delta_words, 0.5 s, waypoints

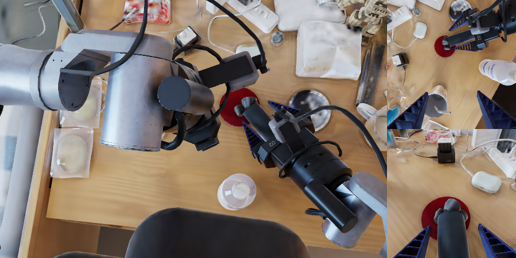R 131 1081 209, -54 48 69, 79 -1 62, 66. L 19 835 172, 33 94 14, 39 0 -92, 68. Camera 1119, 0 99 16, 100 0 0

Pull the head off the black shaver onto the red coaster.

R right 11 down 7 near 15 tipnear 28 cw 1 tipright 20 open 1 L close 1
